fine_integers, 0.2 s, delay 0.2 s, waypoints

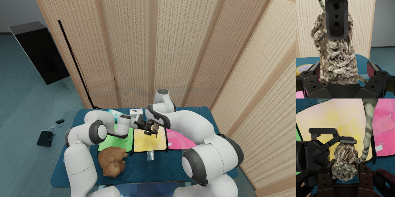R 522 -88 246, -1 5 -100, -24 -97 -4, 34. L 509 -96 178, -28 -96 -1, -96 28 3, 74. Camera -96 10 1159, 69 -3 -72, -3 -100 2
52196,-8848,24562,-30729,3728,258,3401,50900,-9586,17758,10237,-13190,9715,7408

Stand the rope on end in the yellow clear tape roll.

52246,-10067,24579,-31198,4084,-8,1,52338,-8701,17324,10211,-13156,10187,8460
